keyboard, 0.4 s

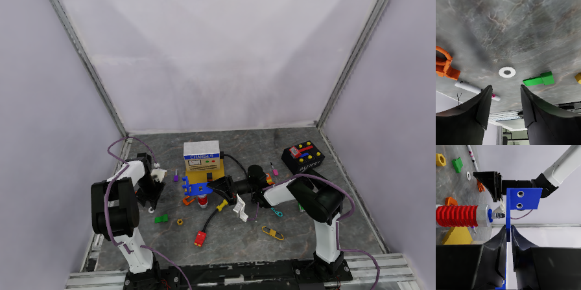R -41 736 410, -96 1 -27, -1 -100 1, 6. L -314 851 393, 0 100 -3, 96 -1 -29, 47. Camera 893, -1 76 66, 100 2 0

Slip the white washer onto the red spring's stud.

R> x6 L> s1
